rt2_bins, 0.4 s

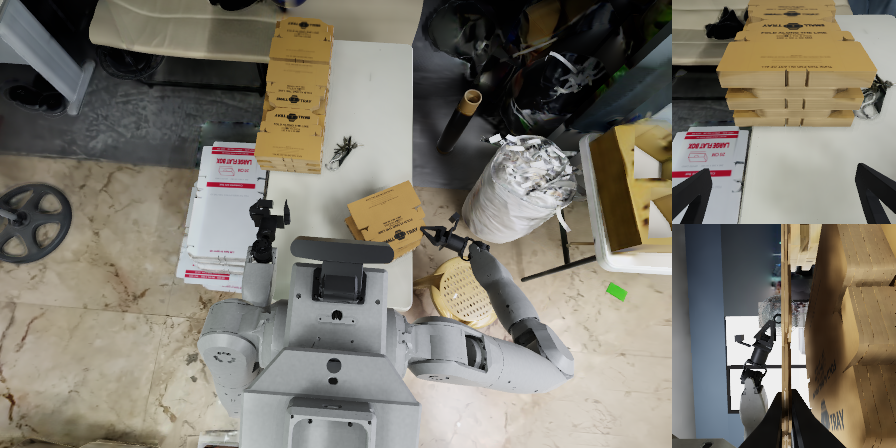R 411 -295 158, 35 94 0, -1 1 -100, 6. L 452 248 206, 93 1 -36, 1 -100 0, 90. Camera -5 6 1470, 30 1 -95, 8 -100 1

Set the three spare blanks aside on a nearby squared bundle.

0 153 153 144 126 127 126 255 128 128 128 128 128 128 2
